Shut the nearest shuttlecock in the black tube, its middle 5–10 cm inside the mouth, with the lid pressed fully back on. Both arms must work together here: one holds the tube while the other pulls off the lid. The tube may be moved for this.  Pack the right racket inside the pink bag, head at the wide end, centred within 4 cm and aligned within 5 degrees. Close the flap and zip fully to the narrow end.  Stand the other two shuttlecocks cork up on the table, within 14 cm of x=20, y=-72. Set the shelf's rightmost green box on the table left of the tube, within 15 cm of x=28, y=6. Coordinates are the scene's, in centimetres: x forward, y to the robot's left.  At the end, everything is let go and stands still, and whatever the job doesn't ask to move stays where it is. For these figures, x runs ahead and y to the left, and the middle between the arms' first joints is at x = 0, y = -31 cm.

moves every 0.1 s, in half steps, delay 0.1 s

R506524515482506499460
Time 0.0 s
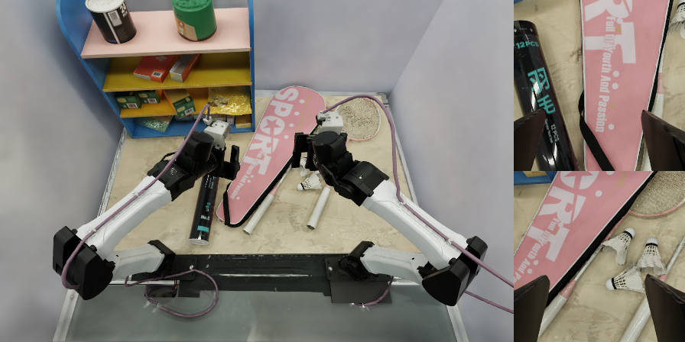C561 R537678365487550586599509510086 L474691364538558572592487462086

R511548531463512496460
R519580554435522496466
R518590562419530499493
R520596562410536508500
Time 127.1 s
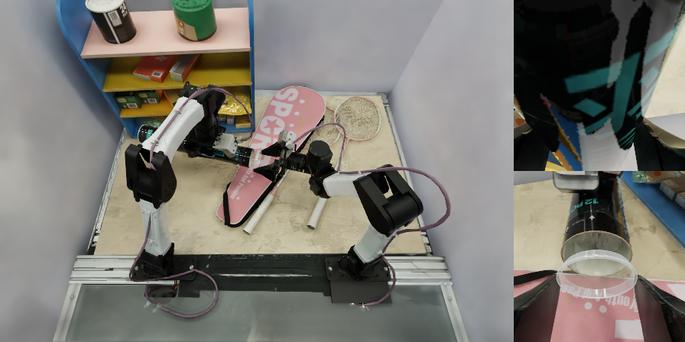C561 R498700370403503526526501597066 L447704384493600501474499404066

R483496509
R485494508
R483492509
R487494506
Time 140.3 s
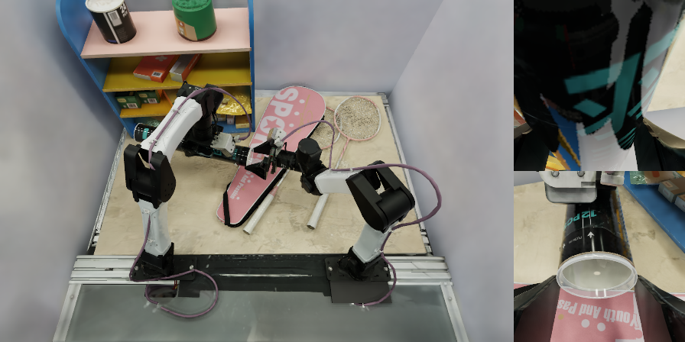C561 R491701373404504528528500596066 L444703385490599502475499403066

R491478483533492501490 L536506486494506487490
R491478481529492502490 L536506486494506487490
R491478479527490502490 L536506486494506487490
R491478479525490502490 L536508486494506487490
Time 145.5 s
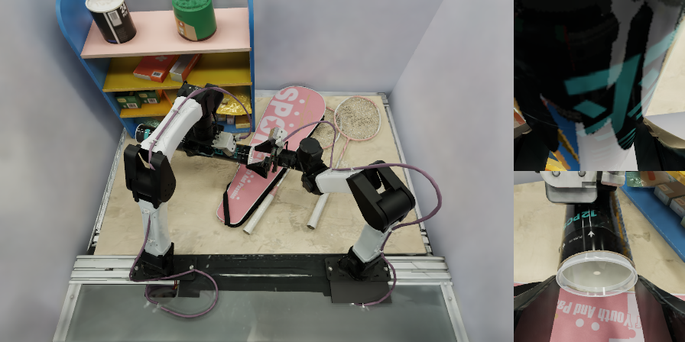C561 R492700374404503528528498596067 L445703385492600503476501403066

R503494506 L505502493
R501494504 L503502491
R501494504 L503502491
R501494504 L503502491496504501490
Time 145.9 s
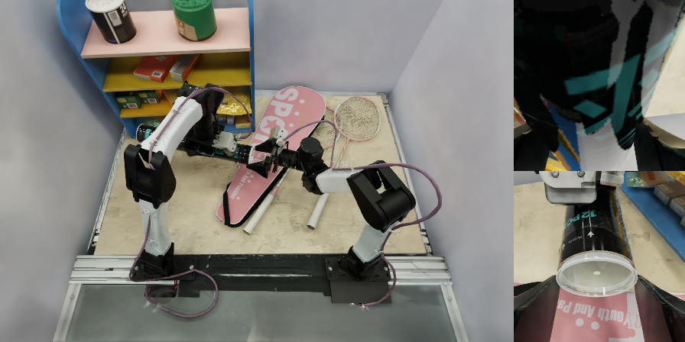C561 R492700374404503528528499596067 L446703385493600503476501403066

R501494504 L503502491496504501490
R501494504 L503502491
R501494504 L503502491
R501494504 L503502491
R501494504 L503502491
R501494504 L501502492
R503494504 L501502492
R507494503 L501502492
R509492505 L503502491
R511492504 L503502491494504501490
R509494503 L501502492494504501490
R506494501 L498502490494504501490
R506494499 L498502490494504501490
R506494501 L498502490494504501490
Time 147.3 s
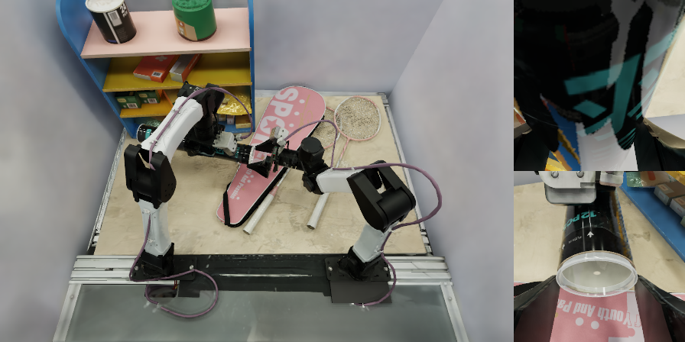C561 R493700374404503528528499596067 L446703385493600503476501403066

R502494500 L498502490494504501490
R500494500 L498502490494504501490
R496494499 L498502490494504501490
R494494501 L499502492494504501490
R492494499504502501500 L500502490494504501490
R489494498 L502502489494504501490
R487492494504498501500 L502502489494504499490
R485492494 L504502489494504499490
R485492494 L504502489494504499490
R485492494 L504502489494504499490
R485492494 L504502489494504499490
R485492494 L504502489494504499490
R485492494 L504502489494504499490
R485492494 L505502491494504499490
R490494500 L499500494
R490496500 L499500496
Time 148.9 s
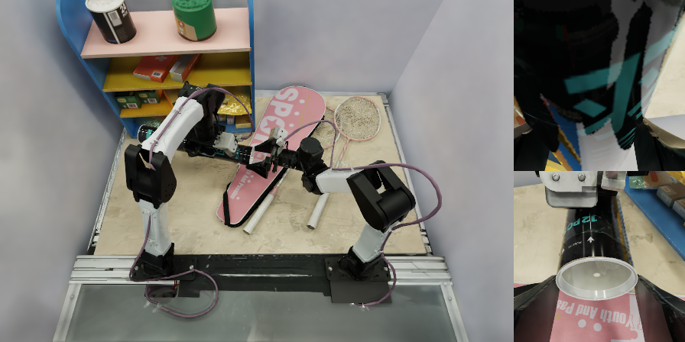C561 R492700373404503527527499596067 L447703385493600502475500403066

R492496501
R492496501
R492496501
R492496501 L499502496
R492496501
R492496501 L499502496
R492496501
R492496501
R492496501
R496498499
R501498496
R507498493
R511500490
R511500490
R511500490
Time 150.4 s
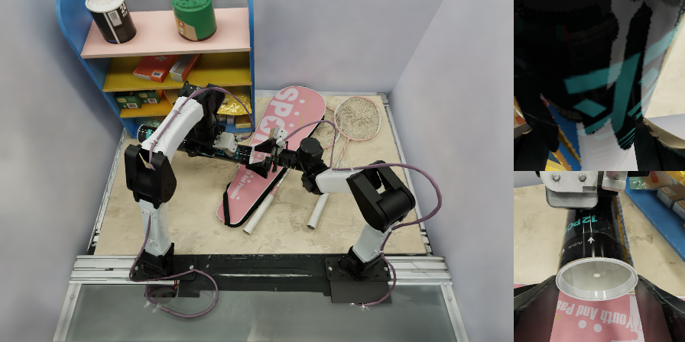C561 R492699373404502527527498596067 L447703384493600502475500403066

R509500491
R509500491
R509500491
R509500491
R509500491
R509500491
R509500491
R509500491
R509500491
R509500491
R509500491
R509500491
R509500491
R515500492
R521500491
R521500491
R519500491
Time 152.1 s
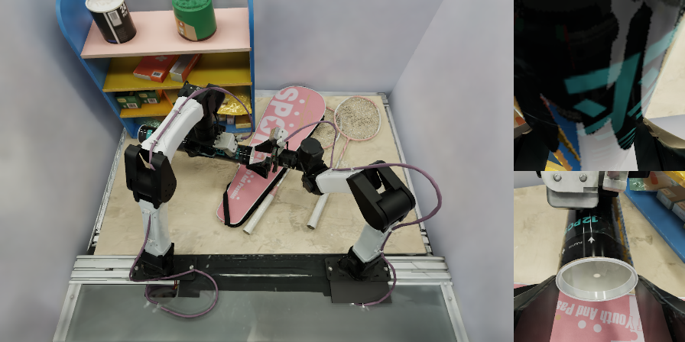C561 R492699373404502527527498596067 L447703384494600502475500403066

R517502489
R515504492 L496502499
R515504492 L496500499
R515504492 L496500499
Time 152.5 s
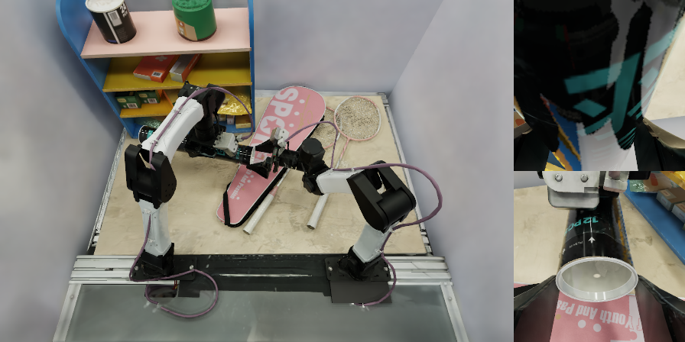C561 R492699373404501526526498596067 L448703384495600501475500403066

R513502492 L494500501
R509504494 L490498504
R506504497 L487498506
R504506499 L485496506503498506490
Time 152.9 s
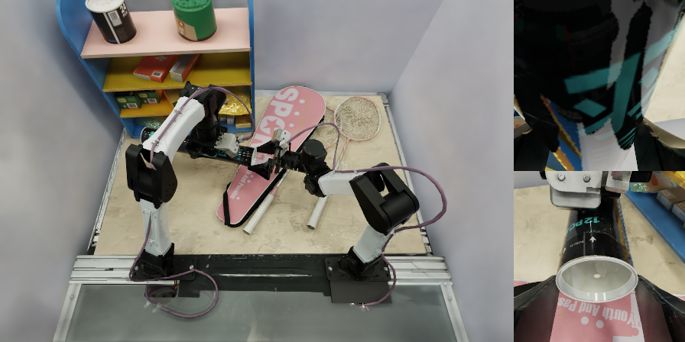C561 R493698371404501527527497596067 L449704383496600499474498404066

R502506500 L485496506503498506490
R502508502 L485496506503498506490
R502506502 L485498506503498506490
R502508500 L487498506503498506490
R502506500 L487498506503498506490
R502506500 L487498506503498506490
R502506500 L487498506503498506490
R502506500 L487498506503498506490
R496506503498500498490 L489498506503498506490
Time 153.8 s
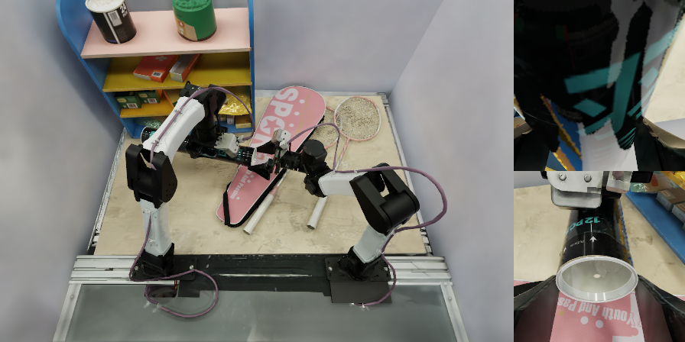C561 R493698371404501526526497596067 L449704383496600499473498404066

R490506504 L488498504
R485508504 L488498504
R486506504 L488498504
R486506504 L490498504
R489506508498500500520 L490498504
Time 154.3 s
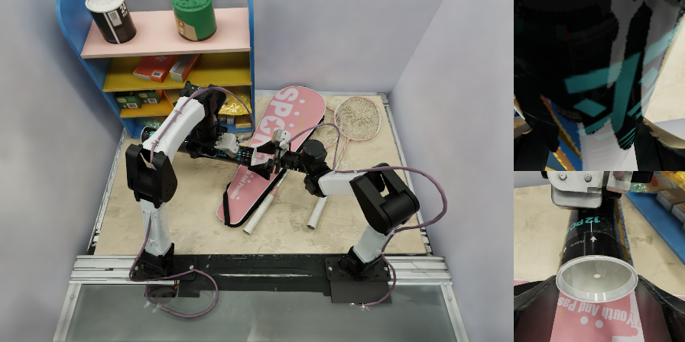C561 R493698371404501526526496596067 L449704383496600499473498404066

R489506506498500500520 L490498504
R489506506498500500517 L492498503
R488502504 L505500503
R490494502 L511502502503496493490
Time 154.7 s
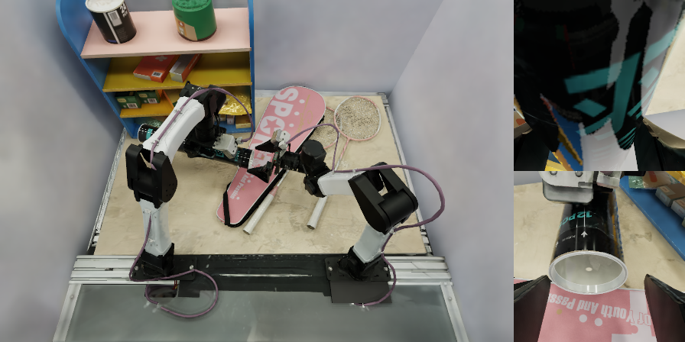C561 R493700372404502528528498596085 L447703383491600499472497404066

R490490500 L511502502503496493490
R492490499 L511502502503496491490
R495494497 L511502502501496494490
R497500496 L508502501501496494490
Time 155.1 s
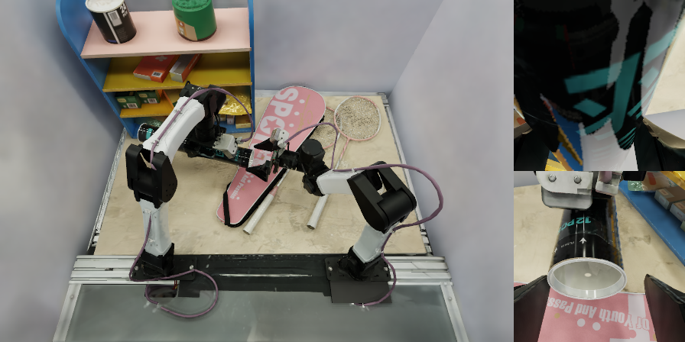C561 R492699373404501527527497596085 L447703384492600500472498404066

L506502499
L504502501
hold
hold
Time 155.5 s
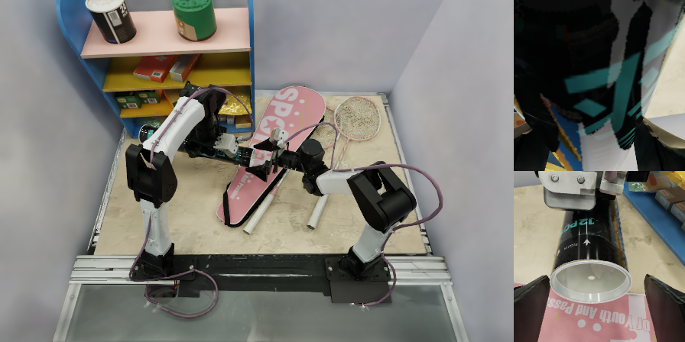C561 R492699373404501527527497596085 L448703384494600500473498404066

hold
hold
hold
R529500491
R560500482
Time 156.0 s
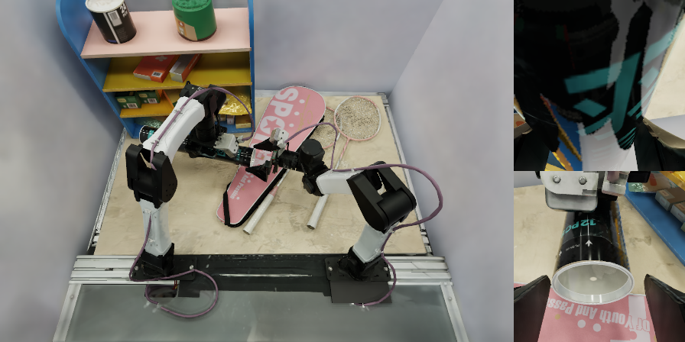C561 R492699373404501527527496596085 L448704383494600500473498404066

R581502477
R593494471
R561480476505496503500 L499502484500480502490
R530480475505494503500 L499506470500458502490
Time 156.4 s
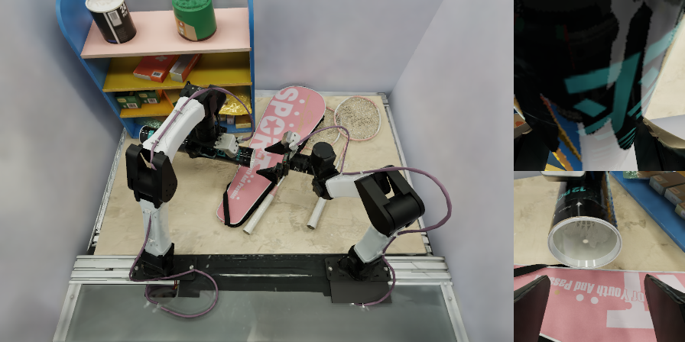C561 R503701372405503530530499595085 L448704383494600500474498403066

R511488480502492502500 L499510456500436502490
R507496481500494500500 L498506450502424502490
R507496483 L502500447506418501490
R508496485 L506496446508414501490
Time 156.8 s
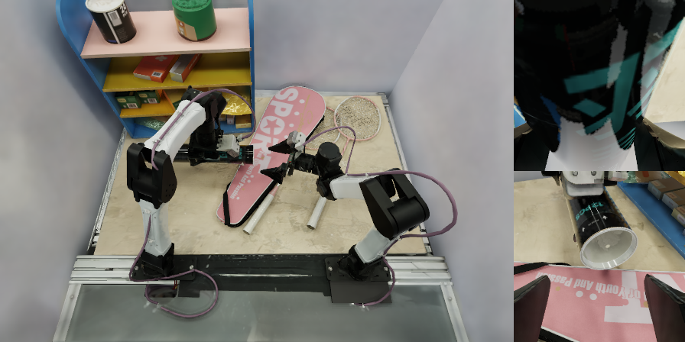C561 R504699371404501529529497596085 L446708378492600495501495400066

R508496489 L508498450508414501490
R507498493 L511502454506412501490
R504502497 L510508462506412501490
R504506499 L509512468506412501490
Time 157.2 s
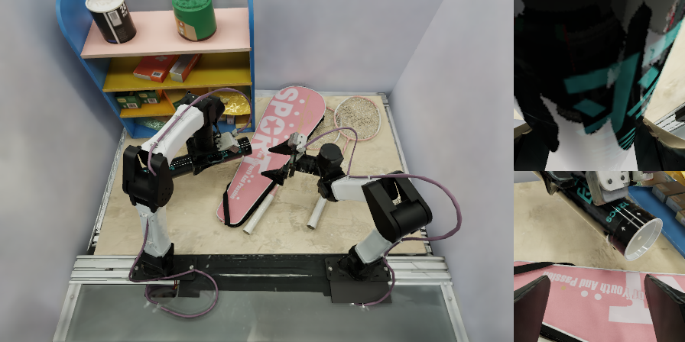C561 R505698368404500527527496596085 L446709369492599493545497411066

R502506502 L506514477506412499490
R502504502 L504514485506410499490
L499516494506410499490
L498518500506410499490
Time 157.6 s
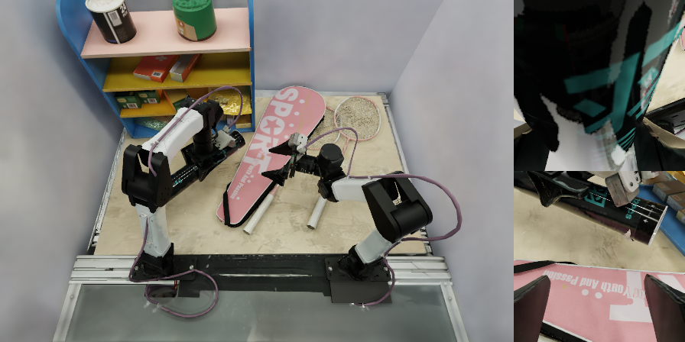C561 R505698368404501527527497596085 L446712365493599491573499431066

L498524500506410499490
L500528502504412499490
L502548502504420499490
L503566506504430499490
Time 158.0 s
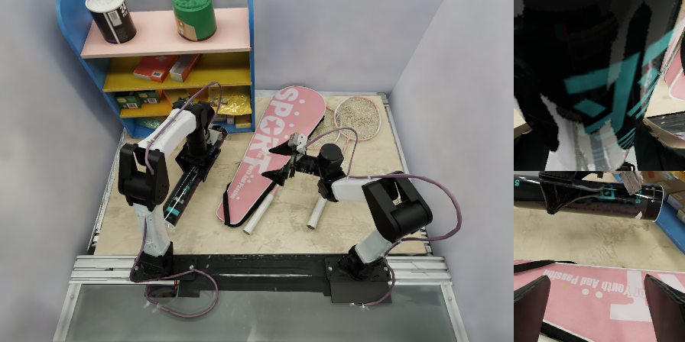C561 R505699368404501527527497596085 L445717364496599490594501467066

L505578507504452497490
L508580511506472497490
L509556517506486497490
L507538517504492497490
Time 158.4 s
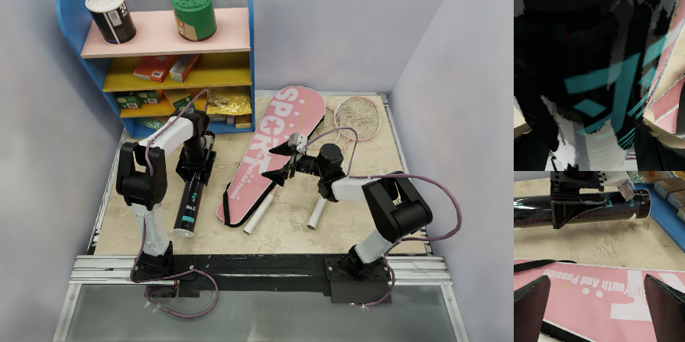C561 R505699368404501527527498596085 L445726363498599490599501489066

L506520515
L503514508
L501512504
L500512502
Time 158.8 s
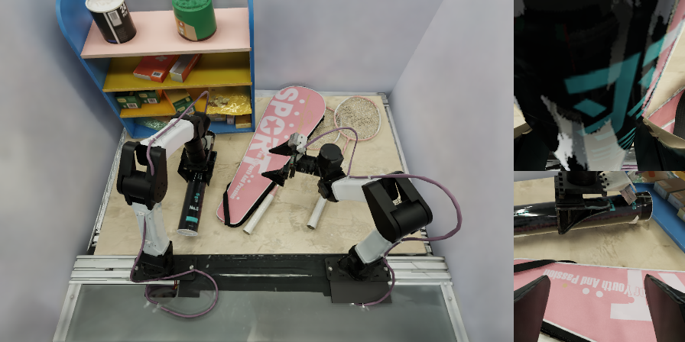C561 R505699368404501527527497596085 L445729364499600492600500492066

L500510500
L500506500
hold
L501498504
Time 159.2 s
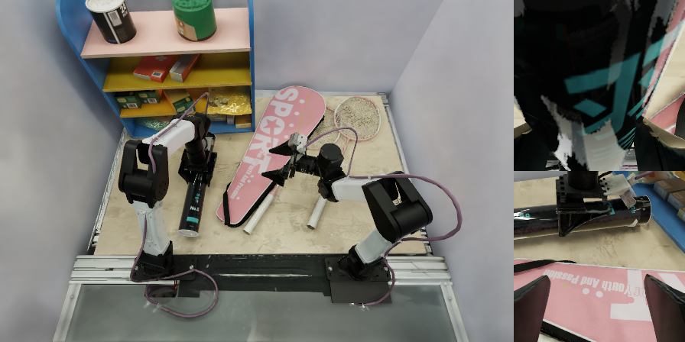C561 R505699368404501527527497596085 L445730364499600490600500492066

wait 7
L500508502
L500516500
L498522500
L498520498
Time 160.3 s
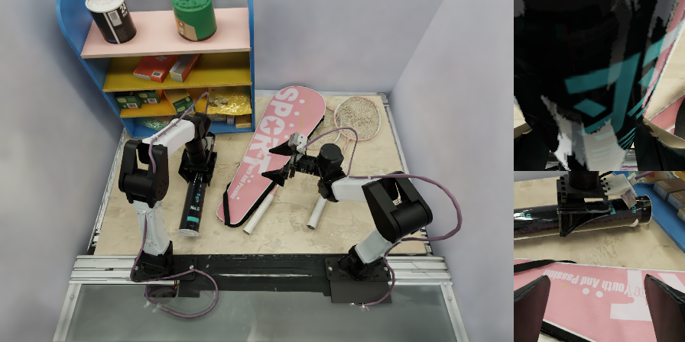C561 R505699368404501527527497596085 L446731365499600491600500492066

L497522494
L498524490
L498528486
L497530484
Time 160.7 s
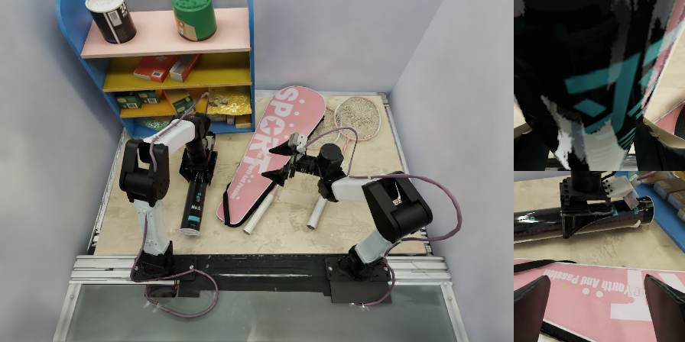C561 R505699368404501527527497596085 L446732366499600492600500493066

L497526484
L498518488
L498514488
L498510488
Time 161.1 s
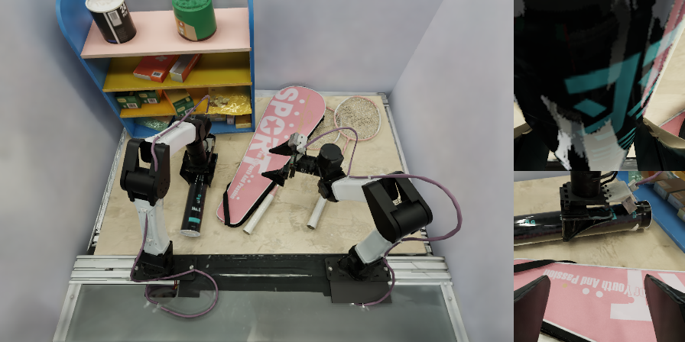C561 R505699368404501527527497596085 L446735366499600492600500493066

L498510486496502503521
L496510486496502503521
L496510486496502503520
L496508490
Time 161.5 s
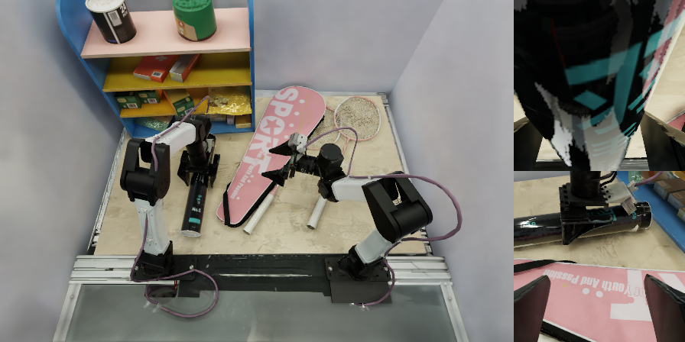C561 R505699368404501527527497596085 L445735365499600491600500493085

L499506492
L499506492
L499504492
L497504492
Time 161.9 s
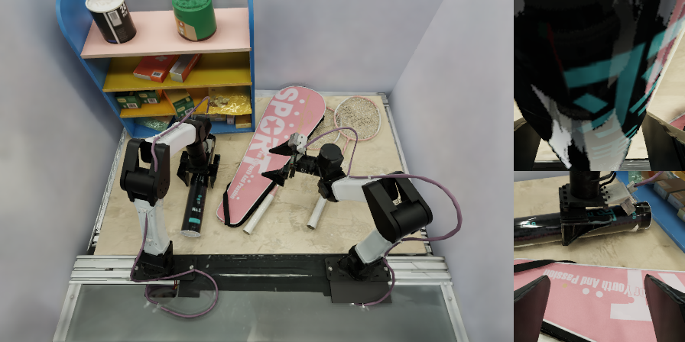C561 R505699368404501527527497596085 L445735365499600492600500493085

L497504492
L497504492
L497504492
L497504492
L497504492
L497504492
L497504492
L497504494
L497504496
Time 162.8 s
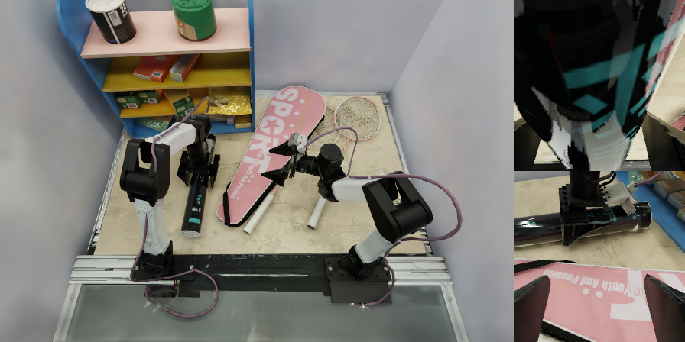C561 R505699368404501527527497596085 L446736365499600492600500493085

L497504496
L497504494
L497504496
L497504496
L497504496
L497504496
L497504494
L497504496
L497472494
L497440496
L497398496
L500358498
L489348522533496493500
L475352532563494486500
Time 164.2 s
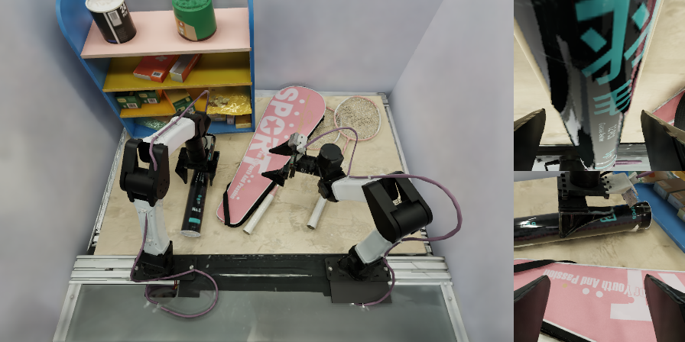C561 R505699368404501527527497596085 L445727365499599489600500493085

L460374541590492482500
L451396562608490479500
L452416591621492483500
L455422614630496488500
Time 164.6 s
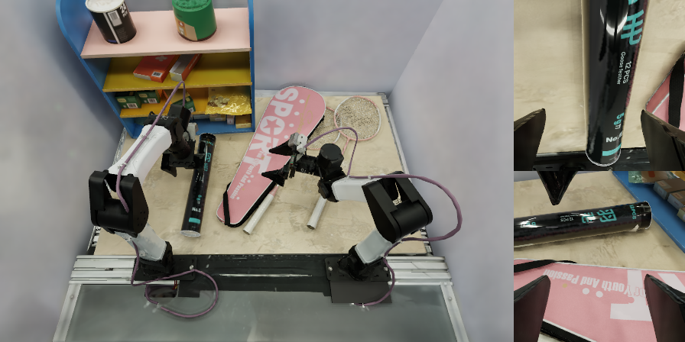C561 R505699368404501527527497596085 L439712364505597524600495499085

L455410635637498494500
L450390646644498499500
L444366655647498507500
L438346656646498513500
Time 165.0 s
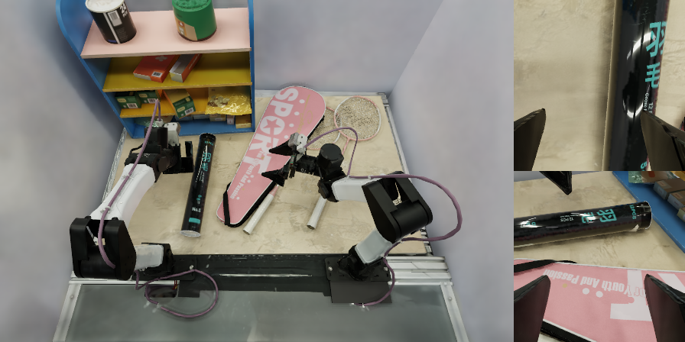C561 R505699368404501527527497596085 L429711375505569572600492501085

L442340643632498517500
L447336626622498519500
L464352595596500515500
L482372566569502513500
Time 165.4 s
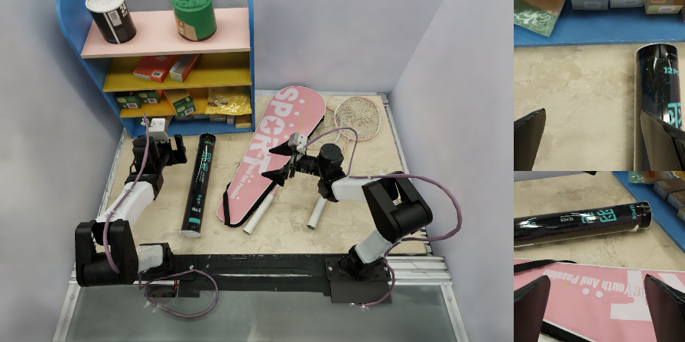C561 R505699368404501527527497596085 L422705388500537593600496502085

L494388541550504510500
L498406529538504508500
L499424522530504507500
L499434518525502506500
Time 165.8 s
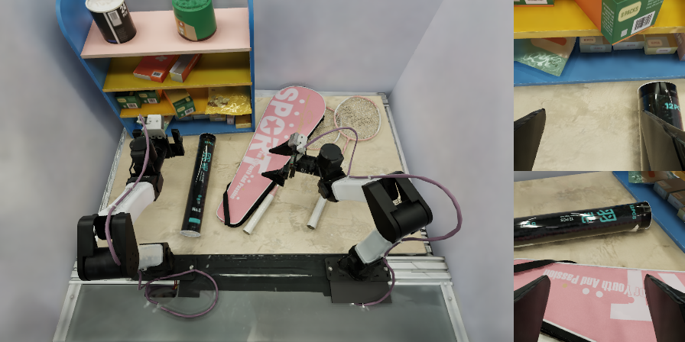C561 R505699368404501527527497596085 L421698393499522598600498501085

L499440516521502505500
L498450512517500503500
L497460509512500502500
L497468507510500500500
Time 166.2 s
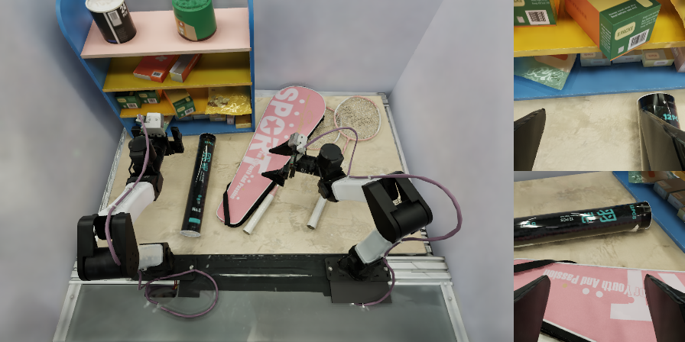C561 R505699368404501527527497596085 L421694394500515599600500500085

L499478504506500501500
L498490500
hold
L500504498
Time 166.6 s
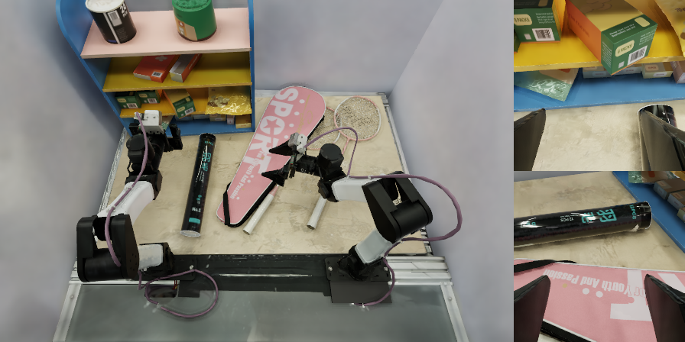C561 R505699368404501527527497596085 L421690395500511599600501500085

L500506498
L500508498
L500506498
L500506498
L500506500
L502506500
L500506498
L500506500
L500506500
hold
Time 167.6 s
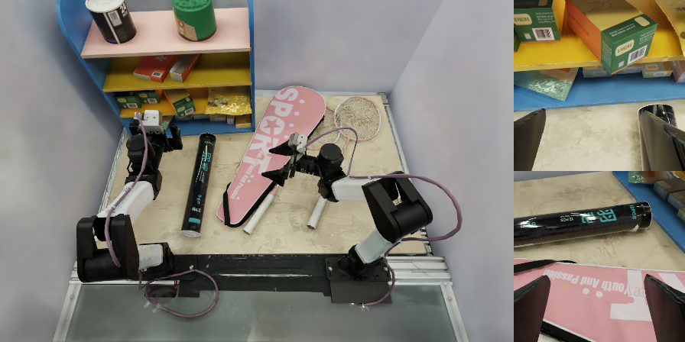C561 R505699368404501527527497596085 L420690395500511599600501500085

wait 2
L522504523500480500500
L544506546500462500500
L573508576500434498500
L581510592502412498500
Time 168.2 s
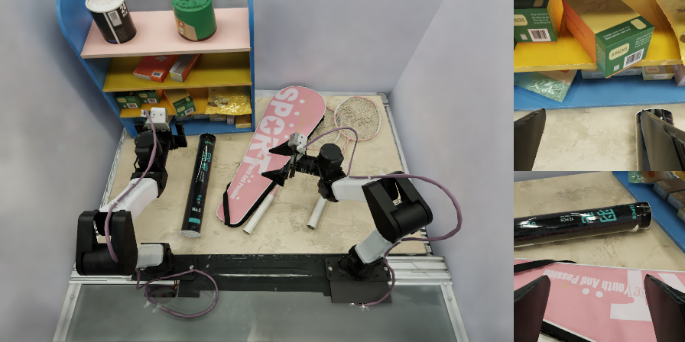C561 R505699368404501527527497596085 L426691399495513599600503505085

L550504583506402497500
L520500562510402496500
L483498521510424496500
L467502495506446497500
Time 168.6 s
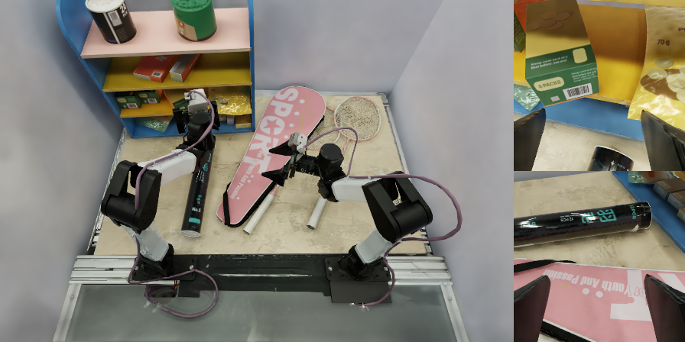C561 R505699368404501527527497596085 L443691416460511591592504540085

L466510479502466498500
L481512483500480498500
L490514489498488498500
L497514492498492498500
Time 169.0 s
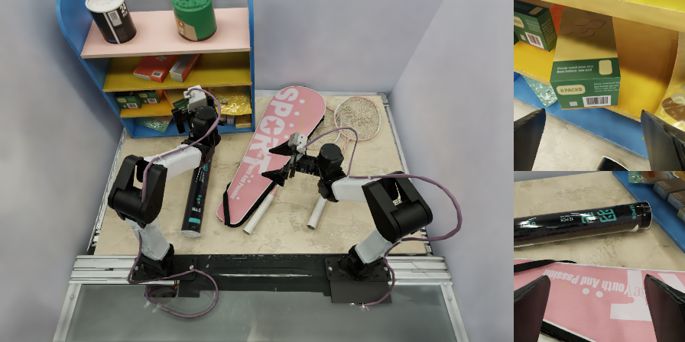C561 R505699368404501527527497596085 L439691414450510586586503550085

L499514494498494498500
L504512497
L506510499
L506508501
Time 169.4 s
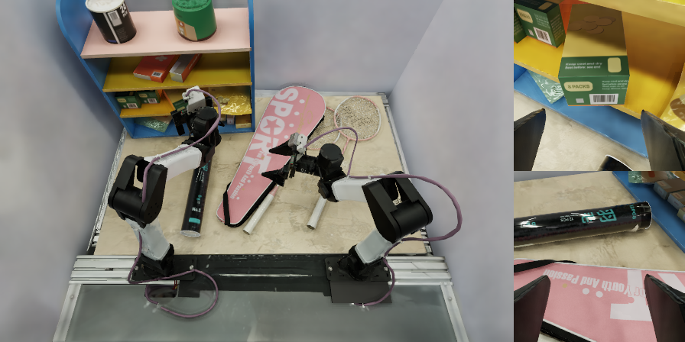C561 R505699368404501527527497596085 L438692413446510584584502554085

L504502501
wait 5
L488504516
L475510532500498500500
L467514546
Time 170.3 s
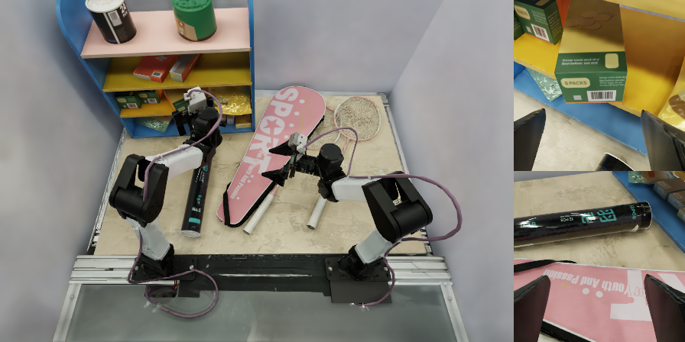C561 R505699368404501527527497596085 L439692414447511584584502554085

L461514549
L467508536
L474498530
L482494529
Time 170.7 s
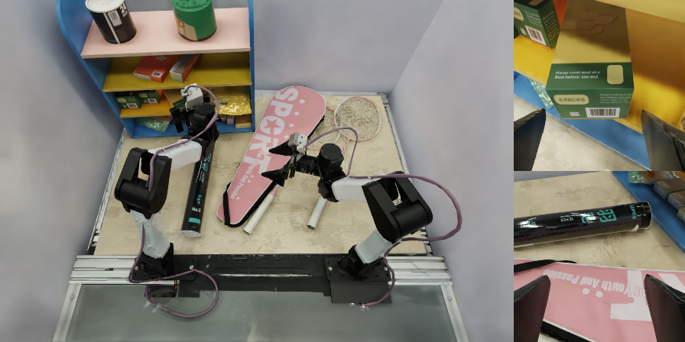C561 R505699368404501527527497596085 L434696419445512582583503555085

L483494531
L480496525
L481498521
L483496521
